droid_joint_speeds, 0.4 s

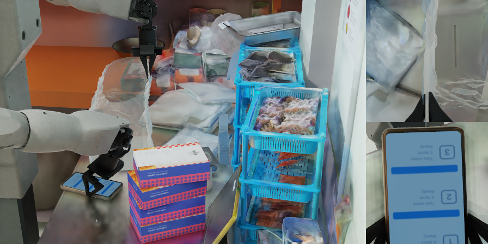R joints -14 -27 60 82 45 27 77, 298 -33 15, -39 14 -91, 34 94 0, 88. L joints 1 52 -23 -114 -24 38 76, 418 255 259, 4 -26 -96, -99 -14 -1, 4. Camera 685 -1462 938, -8 89 -44, 100 9 0

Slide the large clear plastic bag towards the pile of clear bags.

[-0.02, -0.01, -0.03, 0.16, -0.09, -0.08, 0.16, 0.13, 0.00, 0.00, 0.00, 0.00, 0.00, 0.00, 0.01, 1.00]
